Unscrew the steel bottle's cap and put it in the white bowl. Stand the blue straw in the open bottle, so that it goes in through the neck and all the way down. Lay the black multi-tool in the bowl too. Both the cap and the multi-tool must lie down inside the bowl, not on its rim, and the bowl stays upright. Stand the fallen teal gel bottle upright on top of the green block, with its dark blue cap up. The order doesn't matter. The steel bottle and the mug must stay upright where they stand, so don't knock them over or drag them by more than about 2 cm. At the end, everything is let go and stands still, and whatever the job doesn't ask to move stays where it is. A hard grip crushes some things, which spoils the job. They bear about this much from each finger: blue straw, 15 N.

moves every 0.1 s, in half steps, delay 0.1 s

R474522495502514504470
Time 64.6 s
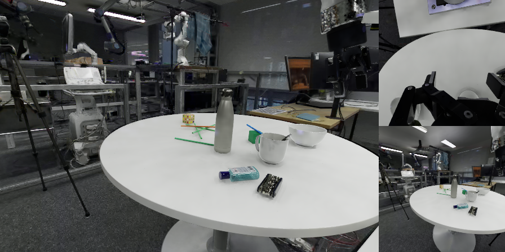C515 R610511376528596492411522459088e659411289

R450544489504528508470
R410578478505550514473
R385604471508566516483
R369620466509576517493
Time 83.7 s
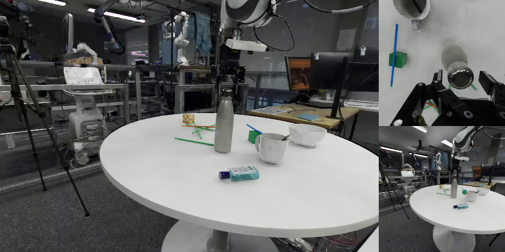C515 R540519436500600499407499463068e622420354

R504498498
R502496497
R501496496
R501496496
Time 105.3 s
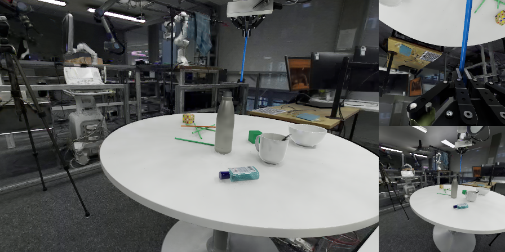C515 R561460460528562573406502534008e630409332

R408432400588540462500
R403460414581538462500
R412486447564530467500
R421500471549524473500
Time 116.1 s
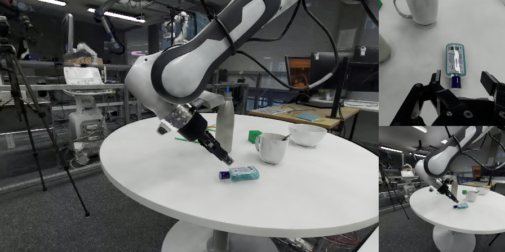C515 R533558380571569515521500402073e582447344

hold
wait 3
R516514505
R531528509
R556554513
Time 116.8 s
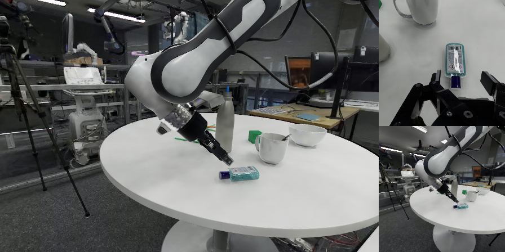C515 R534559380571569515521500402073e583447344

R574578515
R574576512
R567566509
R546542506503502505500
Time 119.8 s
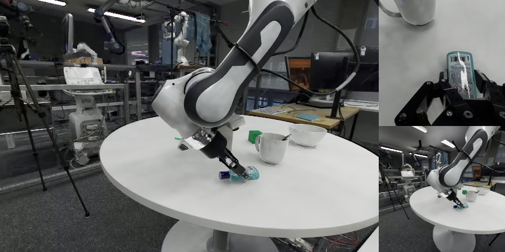C515 R548572383571569516521501402049e586444347

R497502500497500500460
hold
R498476499
R498450499
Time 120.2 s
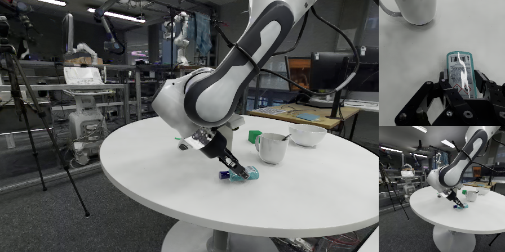C515 R547572383570569515521500402049e586444347

R503404505499500504490
R513358513498502509490
R525322527496502515490
R540304536496502522490
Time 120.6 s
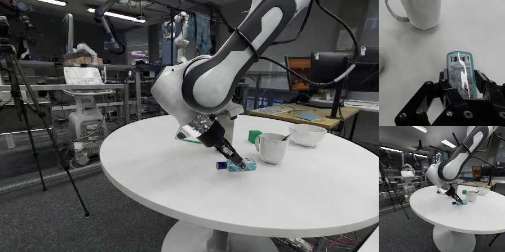C515 R545562386568572515521500402049e590439346

R557302544493502528490
R567306545494502531490
R574328558491502541490
R575348569492500549490
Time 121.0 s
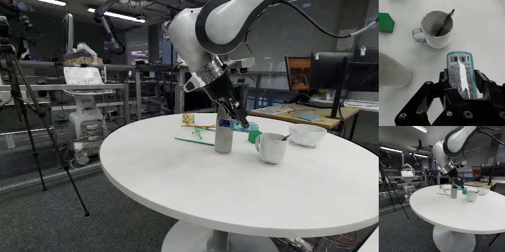C515 R548534396557582510519499402049e605423343

R585380592490502561490
R593406608489502570490
R597440622488502577490
R598466630488504580490
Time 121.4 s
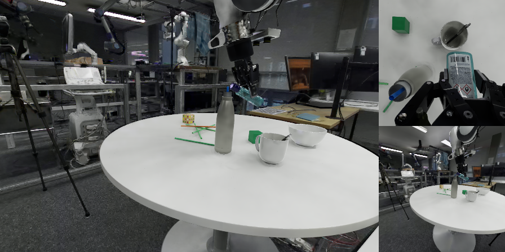C515 R556515413528596504518499402049e624412338

R593496631489504583490
R586518631490504581490
R575544628491502579490
R567566629491502577490
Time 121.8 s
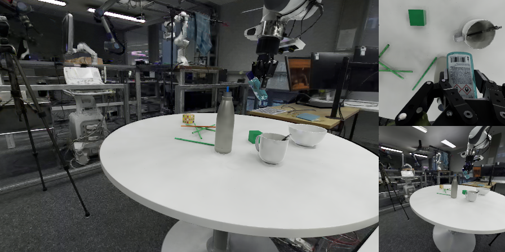C515 R571513436483598496515498401049e634410339

R555594624493502571490
R547614625492502565490
R532622611494500553490
R519622596494498546490
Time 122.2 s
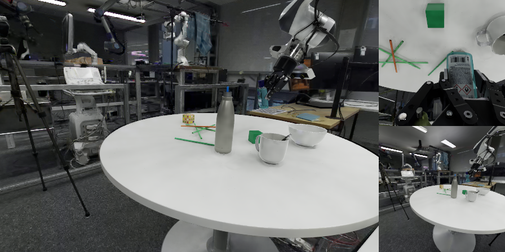C515 R583525454448585494512500401049e636416353

R503598571494496536490
R492572552495496529490
R483534532496496518490
R479506517497496510490
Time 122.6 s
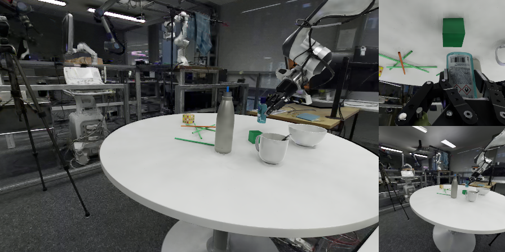C515 R588542465434575493511500401049e637427370

R478490506498496506490
R481484498498496506490
R485486493496498505490
R489490491496498505490
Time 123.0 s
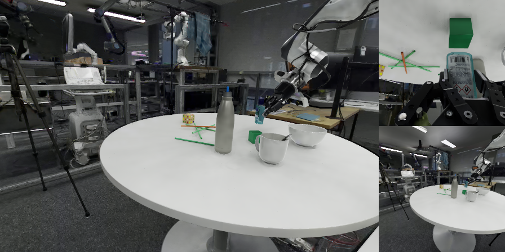C515 R586543468433574492512501401049e637430373

R492494491
R495496493
R498498496
hold
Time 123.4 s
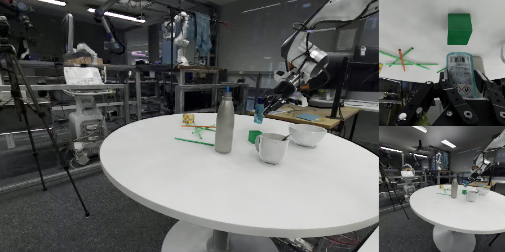C515 R585542467431572491513500401049e637430373

hold
R500516497
R497532498
R497554498
R497572498
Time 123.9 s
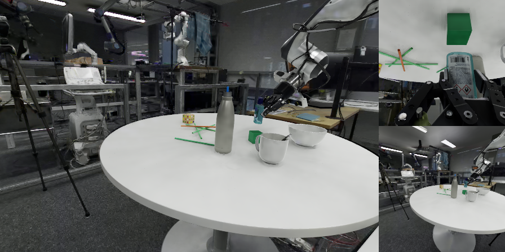C515 R585543466431572490513499401049e637430373

R500566503
R501554506
R503536510
R503522512
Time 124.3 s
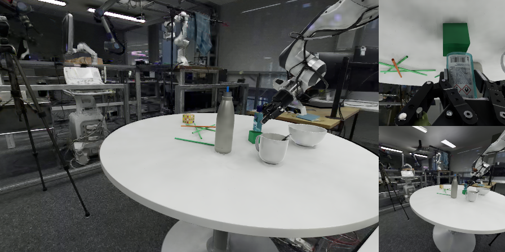C515 R584552465431571489513497401049e637433376

R502512514507500498490
R502510514507500498490
R501510511
R501510511
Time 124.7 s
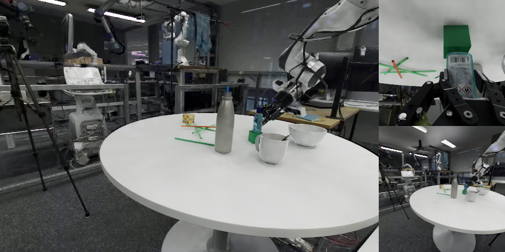C515 R584552465431571489513498401049e637434377

R503512510
R502510507
R501508506
R500504503
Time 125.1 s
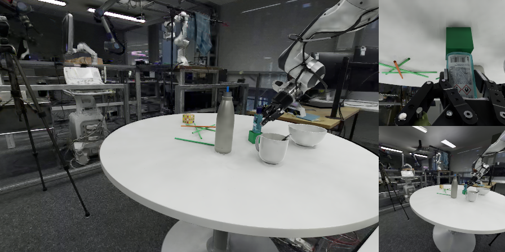C515 R585553466431572491513500401049e637434377

R502504501
R500504500
R500504500
R500504500
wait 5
R500504500498500499522
R500504500498500499522
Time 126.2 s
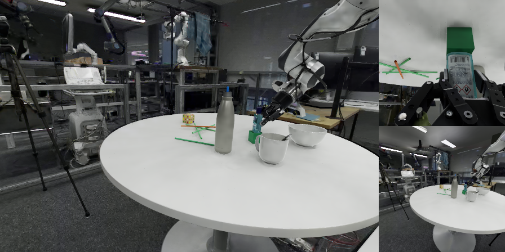C515 R584553466431572491513500401049e637434377

R500504500498500499522
R498500499498500499515
R498492499500500500506
R498488499
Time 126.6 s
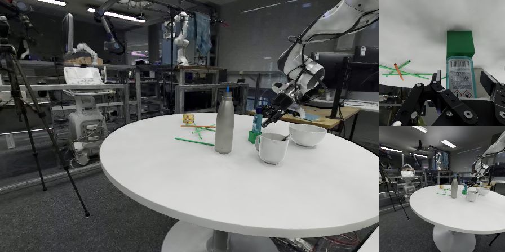C515 R585555466431572491512500401071e637435378

R510478500
R521468499
R540446498
R558426497
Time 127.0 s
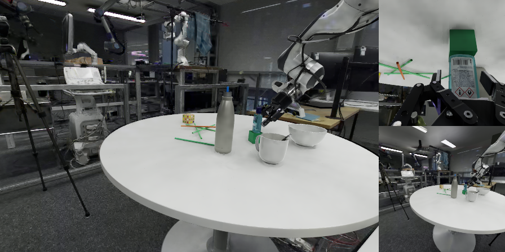C515 R585554468431572492512501401071e637435377

R566412493
R567404489
R555418485494498501500
R543434481493498499500
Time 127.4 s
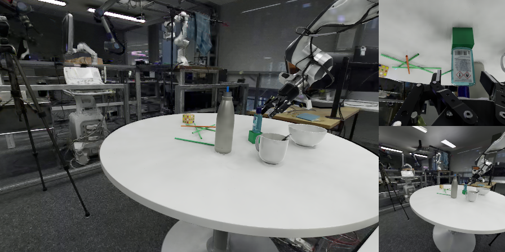C515 R593543470431572494512503401071e640431374

R527458478493498499500
R517478478493498499500
R510488477493498499500
R510492477491498498500
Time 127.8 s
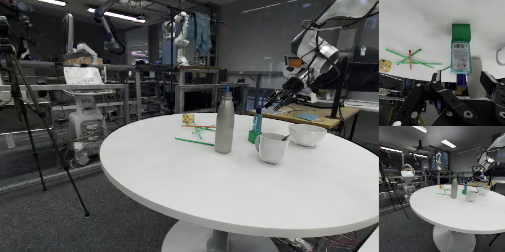C515 R596537471431572494512503401071e642429372

R510494477491500498500
R510492480493500499500
R511492483
R508492486
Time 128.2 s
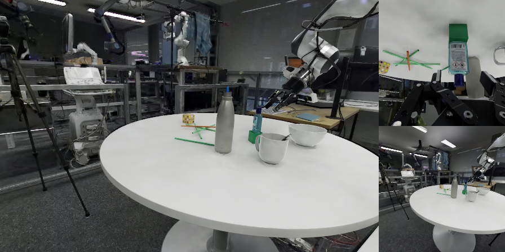C515 R596537469431572492513501401071e642428372

R506494489
R502496491
R499500494
hold
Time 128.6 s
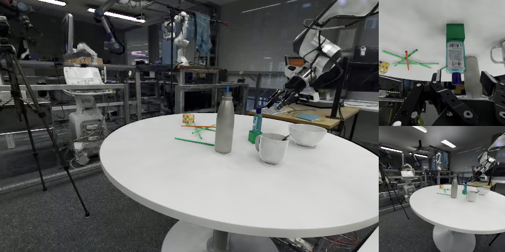C515 R598536468431572491513499401071e642428371

hold
hold
hold
hold
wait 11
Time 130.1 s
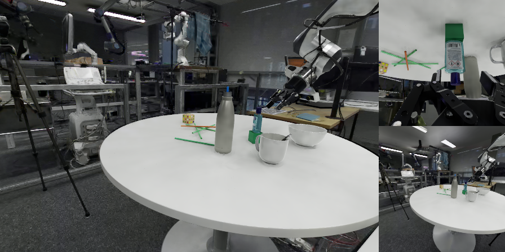C515 R597536468431572491512499401071e642427371

hold
hold
hold
hold
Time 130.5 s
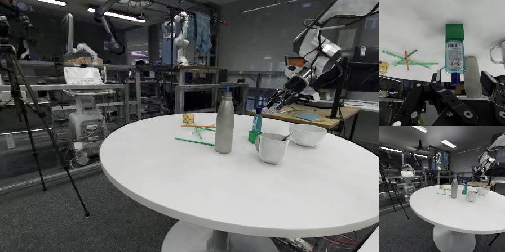C515 R597536468431572491512499401071e642427371

done
